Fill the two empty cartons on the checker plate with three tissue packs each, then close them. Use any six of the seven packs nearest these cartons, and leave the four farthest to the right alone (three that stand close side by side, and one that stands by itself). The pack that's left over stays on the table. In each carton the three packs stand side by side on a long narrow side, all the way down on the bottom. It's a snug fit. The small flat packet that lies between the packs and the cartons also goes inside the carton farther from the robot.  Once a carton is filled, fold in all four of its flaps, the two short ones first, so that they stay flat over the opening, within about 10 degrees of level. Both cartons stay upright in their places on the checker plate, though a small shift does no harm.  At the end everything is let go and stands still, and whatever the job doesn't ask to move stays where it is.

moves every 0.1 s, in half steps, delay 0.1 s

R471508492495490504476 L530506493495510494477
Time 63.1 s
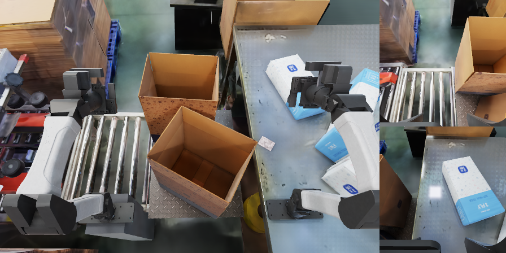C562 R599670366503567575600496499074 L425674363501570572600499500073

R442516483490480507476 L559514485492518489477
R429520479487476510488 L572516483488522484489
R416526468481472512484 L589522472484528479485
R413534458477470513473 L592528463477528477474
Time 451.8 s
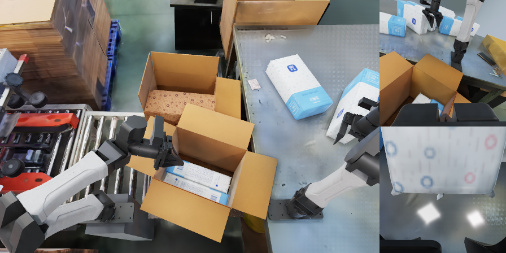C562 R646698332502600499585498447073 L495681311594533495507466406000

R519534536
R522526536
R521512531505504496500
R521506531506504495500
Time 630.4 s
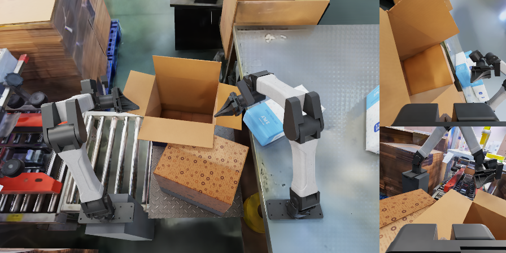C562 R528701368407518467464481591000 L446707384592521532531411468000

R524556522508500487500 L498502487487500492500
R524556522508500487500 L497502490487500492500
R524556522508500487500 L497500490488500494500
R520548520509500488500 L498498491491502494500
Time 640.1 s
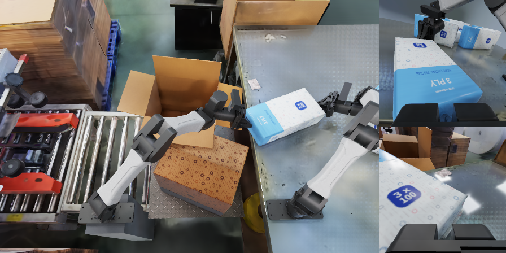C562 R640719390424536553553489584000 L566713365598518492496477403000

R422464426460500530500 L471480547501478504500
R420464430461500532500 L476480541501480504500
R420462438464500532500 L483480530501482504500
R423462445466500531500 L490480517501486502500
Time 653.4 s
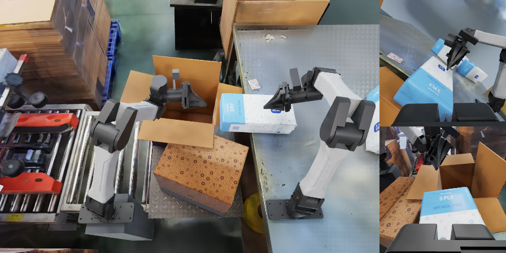C562 R578697376407536508513511599000 L516694380600501507506436423000

R433498501511484512500 L417484483481504502500
R424500502514482512500 L406488488478500501500
R419500506518480514500 L400490491478498501500
R426502508520482513500 L408490487478498501500
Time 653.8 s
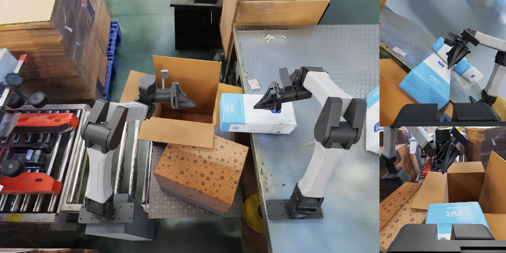C562 R566695374405531500503509600000 L505694378600503507507430429000

R422504509521480514500 L408486487480498500500
R420508510522480516500 L408484487480498500500
R426510511522482516500 L412488484480498497500
R421512515525480516500 L408490484480494497500
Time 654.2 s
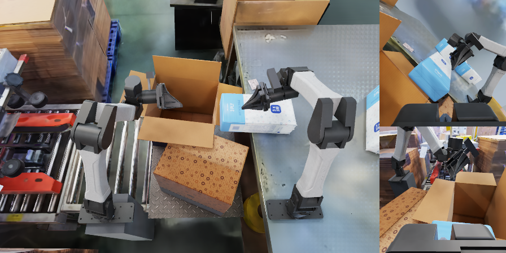C562 R553694372404525491492503600000 L491695379599503511510425435000

R418510514529478518500 L405492484480492497500
R426510516528480517500 L416486486485494496500
R424510512530480517500 L416482488488492497500
R420510510532480519500 L413484488490490497500
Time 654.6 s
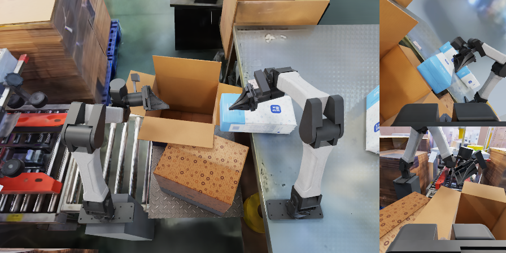C562 R539693371404519481479493598000 L476696378598504517513418444000

R438512514529484515500 L431486485492492496500
R435520514529484515500 L430500488490490497500
R434526515529484515500 L430514488488488497500
R435530514528484514500 L430520488488486497500
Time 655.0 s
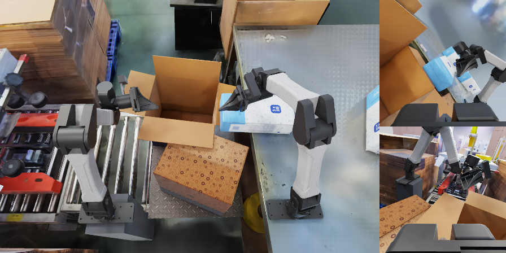C562 R530693370405515474472483595000 L467697378597504523515416448000

R436534511527484512500 L432522489489484498500
R452536513523486507500 L448520491493488498500
R466538515521490504500 L463522491494492499500
R485542516514496502500 L480524493
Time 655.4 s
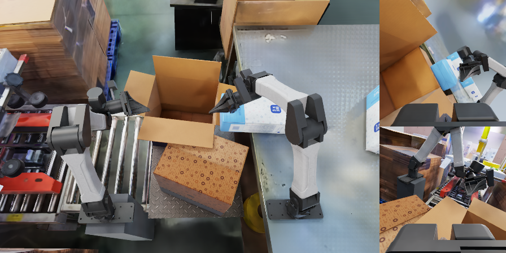C562 R521696370406514468465474590000 L458701377595504531519414453000

R497548510508498497500 L490532493
R500552510506498495500 L491536492
R500558507504498495500 L493542490494502499500
R505560506503500490500 L490538493493500500500
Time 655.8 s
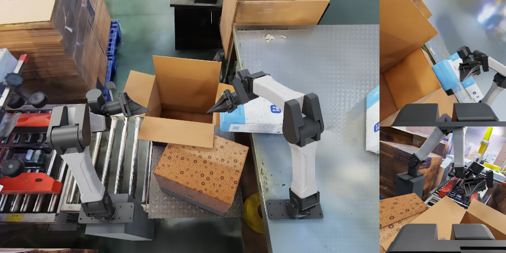C562 R520698370407514467464472589000 L457702377595504532520414452000

R509554506502500489500 L488532494
R515552506502502486500 L484528499496498501500
R519558506500502483500 L480528503493494500500
R526562505497504480500 L475528507493492500500
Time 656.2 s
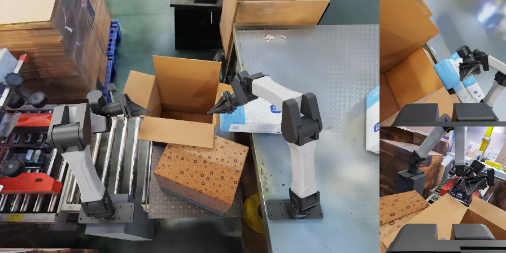C562 R521701371407516467463473589000 L457705377595504532520415451000

R532564503494504479500 L468524511494488502500
R533564500491504479500 L466522515494486502500
R538564501489506478500 L466522518494484502500
R543558500490506480500 L465520517493486500500
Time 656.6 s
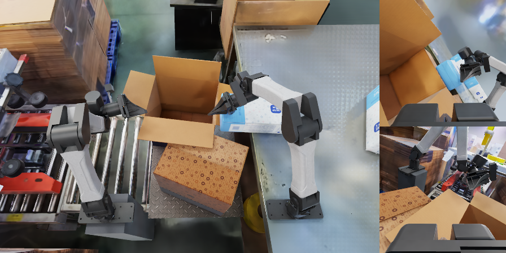C562 R522703371408521467463474589000 L454705378594504535522416451000

R543554497490504483500 L465520514491488502500
R542550496492502486500 L465518514491490502500
R539546495493502488500 L467518513491492502500
R536542498497500490500 L468514511493492500500
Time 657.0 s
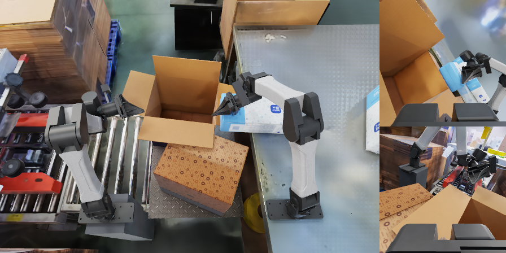C562 R526705371408523468464479591000 L451706379592505538525416451000

R534538499497500490500 L468510511493494500500
R532536499498500491500 L470510510492494499500
R525534503500500493500 L476508508492496499500
R521534504501500492500 L481508504492498499500
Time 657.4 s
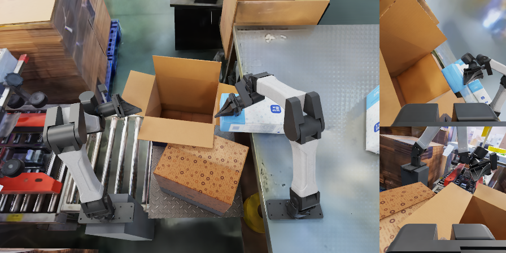C562 R529705370408524469464481591000 L448706380591506540526417452000

R516534505501500492500 L485510504492498499500
R515534506502500493500 L487510502492498499500
R515532506501500494500 L487508502493498498500
R515532506501500494500 L487508502493498498500
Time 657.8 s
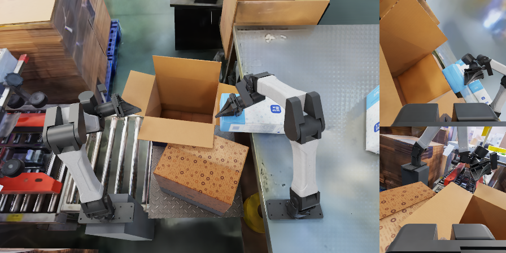C562 R529706370408524469464481591000 L448706381591506540527416452000

R514530505501500494500 L488508501493500498500
R511524504 L493508500493500498500
R511520504 L498508497493502498500
R510518503 L501506494
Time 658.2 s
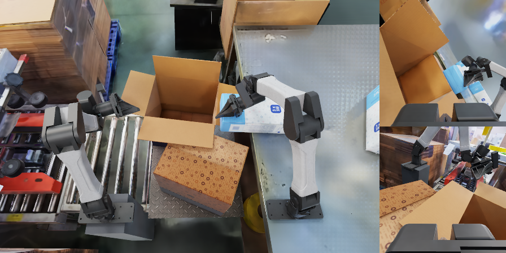C562 R530707370408525468463481591000 L446707381591506541527415454000

R510516503 L502502496
R508514504
R507512502
R504508499
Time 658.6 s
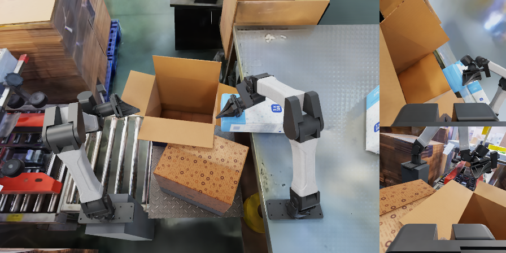C562 R530708370408525469464481591000 L446707381591506540526414455000

R502504499
R502504499
hold
hold
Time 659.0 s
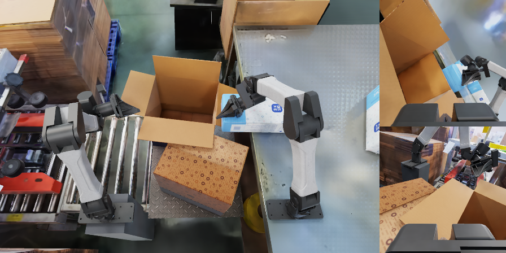C562 R531709370409526469463481591000 L446707381591506540526414455000

hold
hold
R506470501497502500500
R512440503497504500500
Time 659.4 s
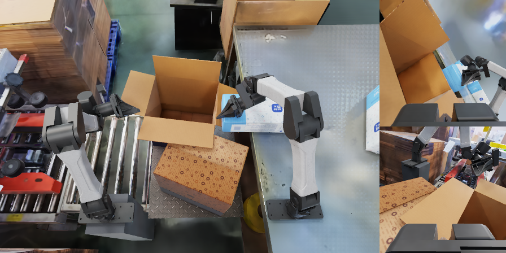C562 R531709370409526468463481591000 L446707381591506540526414455000

R515430506
R537428519494514499500
R558430527492522499500
R571430531490526497500
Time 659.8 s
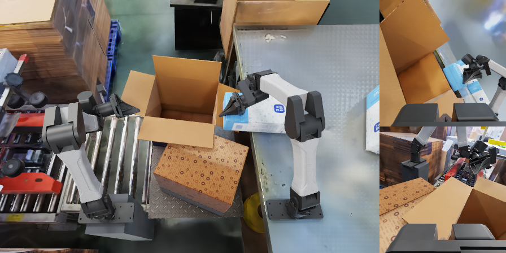C562 R535707372409528471466486593000 L446707381591506540526414455000

R580428530488530497500
R578428524489530498500
R571428521490528500500
R565426513487528502500
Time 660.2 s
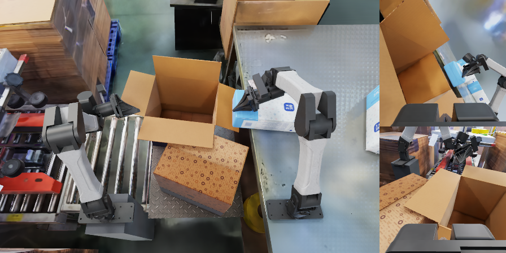C562 R552705379407532485482495598000 L446707381591506540526414455000

R567430509485530504500
R560430507485528506500
R560428502486530508500
R559428498486530508500
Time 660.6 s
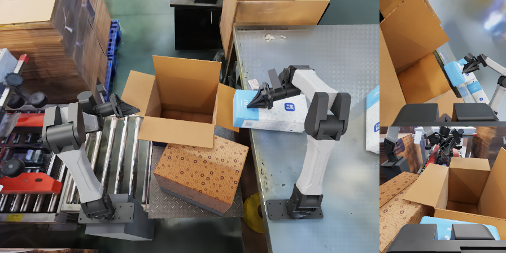C562 R565704381407535496497503600000 L446707381591506540526414455000

R550428497487528510500
R553428497487530510500
R556430495487530510500
R548432491488528511500
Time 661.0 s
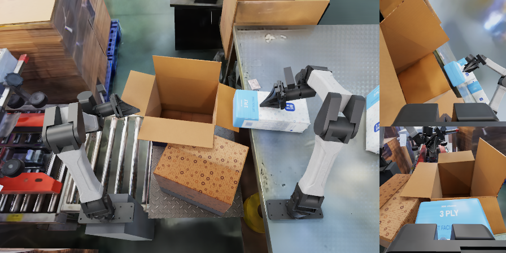C562 R581703382408538509515514598000 L446707381591506540526414455000

R546434491488528511500 L528498511508506504500
R543436487488528511500 L557496519513514508500
R543438487490528513500 L578494526518520511500
R546440488490528513500 L594500522516522511500
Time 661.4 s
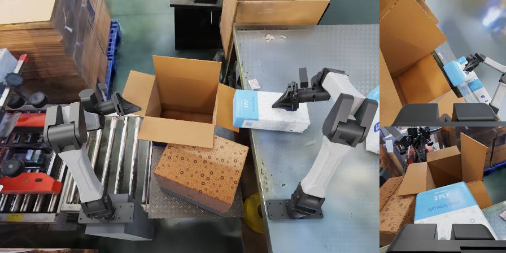C562 R591703380410539518528522593000 L450706383593506537525418448000

R546444488490530513500 L593508517511520512500
R544446485490530513500 L586516515506516511500
R540452483488528511500 L584516512506514511500
R540456487493528510500 L586516508506514511500
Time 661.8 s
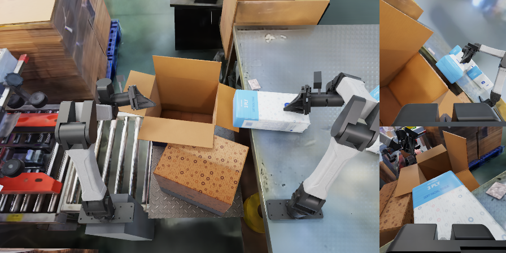C562 R603704377413541528542533585000 L466703386597506523520428434000

R539460488493526510500 L588516504506514511500
R541470484492526509500 L588514501507514510500
R544482482490526507500 L588514496508514511500
R546492478488526504500 L585514493508514511500
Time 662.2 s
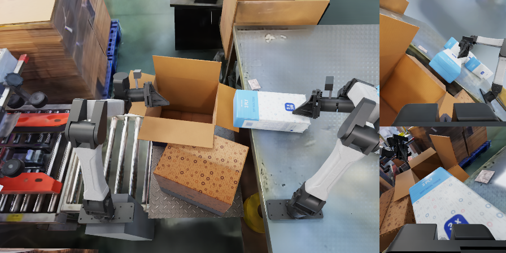C562 R611704373416540536552543574000 L480702386599508512514435425000

R545508476487526502500 L586514490508514511500
R545524476487524500500 L586518485508514511500
R545542476486522495500 L587520482506514511500
R526562488492512489500 L586522478506514511500
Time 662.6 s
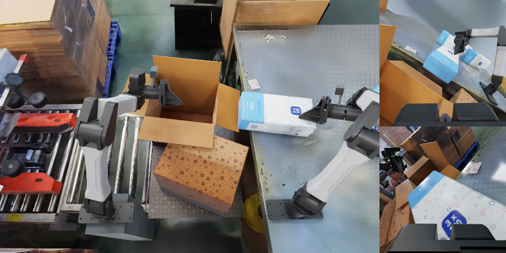C562 R617704368418535546557557559000 L497700384599510500506445417000

R509582496497502482500 L585522476507514510500
R497602502501492474500 L581522474508514511500
R498600501498488471500 L581524471508514511500
R503598500497484467500 L581526468508514511500
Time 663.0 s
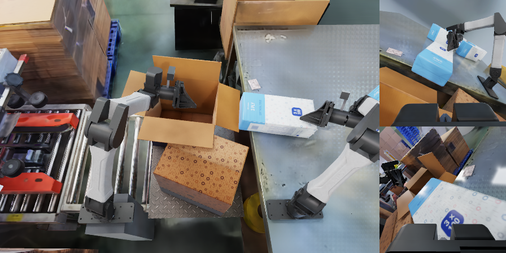C562 R617705367420529553558561554000 L509700380599512491498452412000

R503598500497482462500 L580530467508514511500
R503598498497480462500 L577542466507512510500
R504598499498480461500 L573552467506510511500
R503598498498480461500 L563556470504508509500
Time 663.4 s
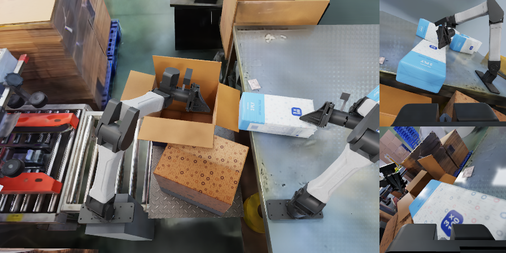C562 R617705368420528554557562553000 L523700375597514482489461409000

R503598498497480460500 L546548481502504509500
R506596498497480460500 L528548491499498508500
R506596498497478460500 L516548501498496507500
R506596498497478460500 L510548507498494507500
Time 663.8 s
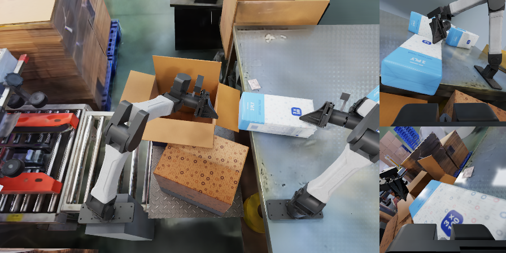C562 R617705368420527554557563553000 L530706370596516477484463409000

R505596496497478460500 L512546509499494506500
R505596496497478460500 L513536508501494504500
R505596496497478460500 L514528509
R506596498497478460500 L516522508
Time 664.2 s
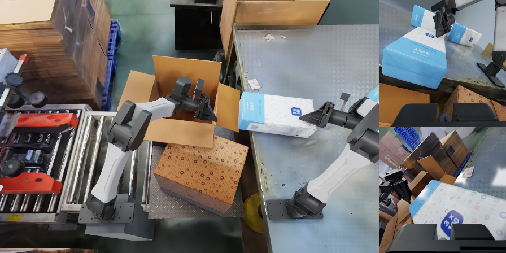C562 R617705368420527554557562553000 L530712371596518478486460409000

R505596496497478460500 L518524507
R505596496497478460500 L516526505
R505596496497478460500 L514522505
R505596496497478460500 L511516504
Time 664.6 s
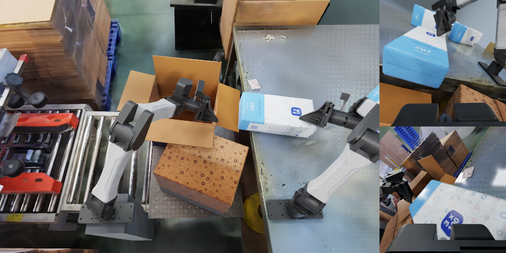C562 R617705368420527554557562553000 L531715371596518478486461409000

R506596495497478460500 L511510504
R506596495497480460500 L511508504
R506596495497480460500 L511508504
R506596495497478460500 L510508503
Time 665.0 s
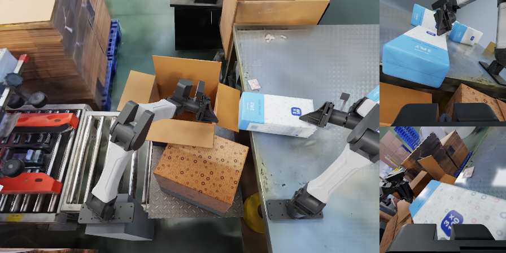C562 R616705368420527554557562553000 L532715371596518478487461409000

R506596495497478460500 L507508502
R506596495497478460500 L504508502
R506596495497478460500 L501506502
R506596495497478460500
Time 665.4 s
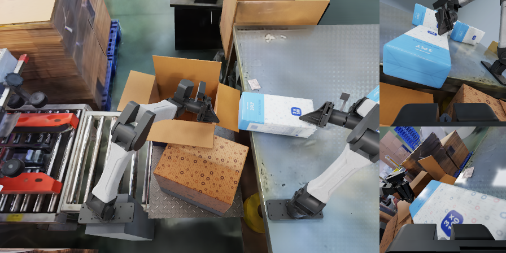C562 R616705368420527554557562553000 L533716371596519480488462408000

R506596495497478460500
R506596495497478460500
R506596495497480460500
R506596495497480460500
R500500500500500500500 L500500500
hold
